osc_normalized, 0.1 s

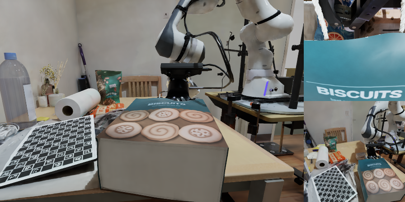R 552 352 59, 25 79 -56, -96 29 0, 61. Camera 694 808 230, -14 -97 -21, -99 14 -1

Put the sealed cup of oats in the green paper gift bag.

[0.003, 0.001, 0.000, 0.000, 0.000, 0.000, 0.55]
